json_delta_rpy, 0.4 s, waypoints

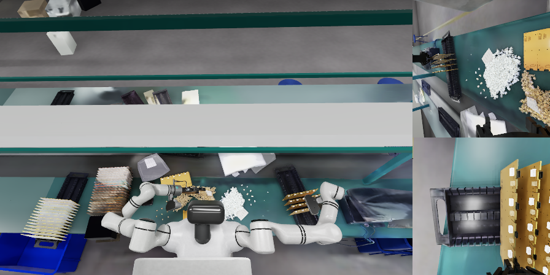R 202 -663 126, 5 -24 -97, 98 21 0, 7. L 266 34 191, 19 -77 -60, 3 62 -78, 63. Camera -126 -41 1346, 55 3 -83, 2 -100 -3

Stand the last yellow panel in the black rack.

{"right": {"position": {"x": 0.1, "y": -0.1, "z": -8.0}, "rotation": {"roll": 0.1, "pitch": 0.1, "yaw": -0.1}, "grip": 0.00}, "left": {"position": {"x": 0.2, "y": 0.6, "z": -0.4}, "rotation": {"roll": -0.2, "pitch": 0.1, "yaw": 0.1}, "grip": 1.00}}
